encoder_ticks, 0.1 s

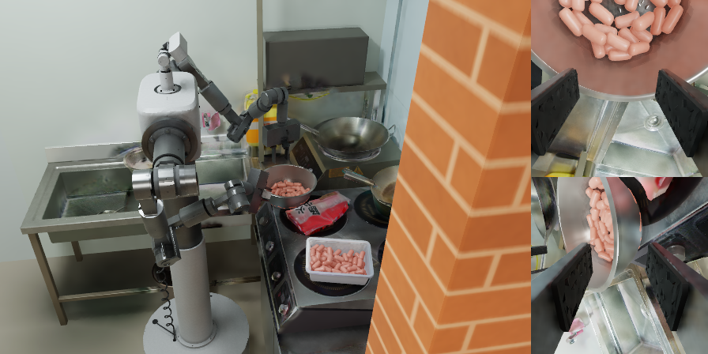R joints 91 -112 -99 -113 15 82 42, 343 22 155, 47 62 -63, -37 -51 -78, 38. L joints -124 -86 137 -113 -36 131 4, 438 270 164, -2 1 -100, -94 -35 1, 56. Camera 116 -1552 1328, 11 82 -56, 99 -14 0
3086,768,927,757,2217,2983,2524,38,635,1065,3603,759,1635,3540,2098,56

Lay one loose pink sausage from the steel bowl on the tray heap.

3083,776,839,817,2171,2879,2614,36,635,1066,3603,756,1637,3538,2097,56
